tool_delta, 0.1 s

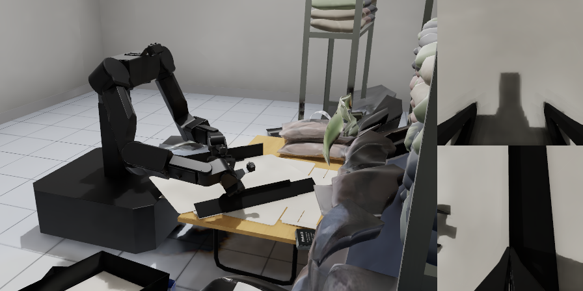R 72 737 1519, 37 75 55, 39 41 -82, 1. L 14 777 1730, 14 75 -64, -98 0 -21, 79. Camera 793, 0 34 94, 100 0 0

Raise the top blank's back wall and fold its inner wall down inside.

R503498499500501500499 L495501502500497500501
